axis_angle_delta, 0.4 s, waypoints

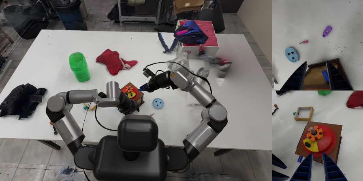R 434 -33 220, 13 73 -67, 89 -39 -24, 20. L 303 -1 138, 8 -40 -91, -33 86 -40, 40. Camera -130 -32 1051, 55 3 -83, 5 -100 0

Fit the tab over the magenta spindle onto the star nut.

right position: 1.1 -1.6 0.5; rotation: 0.86 0.42 -0.28 8.9; gripper: 2.0
left position: -2.7 -2.9 -5.2; rotation: 0.59 -0.11 -0.80 28.4; gripper: 4.0
